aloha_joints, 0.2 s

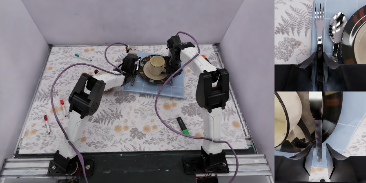R joints 13 131 113 -54 3 11, 475 -195 52, 31 1 -95, 5 -100 0, 27. L joints -31 137 96 8 -21 -12, 554 32 23, 86 -10 -51, -12 -99 -1, 13. Camera -101 15 831, 52 -2 -86, -2 -100 1
[-0.548, 2.391, 1.673, 0.135, -0.364, -0.215, 0.15, 0.231, 2.287, 1.978, -0.951, 0.050, 0.184, 0.30]

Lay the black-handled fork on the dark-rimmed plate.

[-0.547, 2.374, 1.693, 0.090, -0.361, -0.219, 0.00, 0.231, 2.273, 1.995, -0.982, 0.050, 0.181, 0.29]
